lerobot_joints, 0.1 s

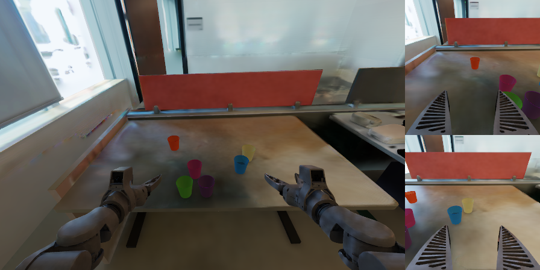R joints -81 -1 7 -152 4 -56 4, 509 -264 193, 91 0 -42, 0 -100 0, 106. L joints 81 1 -8 -152 -4 56 -4, 509 265 193, 91 0 -42, 0 -100 0, 105. Base. Camera 50 23 668, 85 2 -52, 1 -100 -2
{"right_j1.pos": -81.0, "right_j2.pos": -1.4, "right_j3.pos": 7.4, "right_j4.pos": -152.3, "right_j5.pos": 4.0, "right_j6.pos": -56.4, "right_j7.pos": 3.9, "right_grip.pos": 88, "left_j1.pos": 81.1, "left_j2.pos": 1.5, "left_j3.pos": -7.6, "left_j4.pos": -152.0, "left_j5.pos": -3.6, "left_j6.pos": 55.9, "left_j7.pos": -4.4, "left_grip.pos": 87, "forward.pos": 0.0, "left.pos": 0.0, "turn_left.pos": 0.0}

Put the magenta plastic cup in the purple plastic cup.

{"right_j1.pos": -81.0, "right_j2.pos": -1.4, "right_j3.pos": 7.4, "right_j4.pos": -152.3, "right_j5.pos": 4.0, "right_j6.pos": -56.4, "right_j7.pos": 3.9, "right_grip.pos": 88, "left_j1.pos": 81.1, "left_j2.pos": 1.5, "left_j3.pos": -7.7, "left_j4.pos": -152.0, "left_j5.pos": -3.6, "left_j6.pos": 55.9, "left_j7.pos": -4.4, "left_grip.pos": 88, "forward.pos": 9.7, "left.pos": 0.0, "turn_left.pos": 0.0}
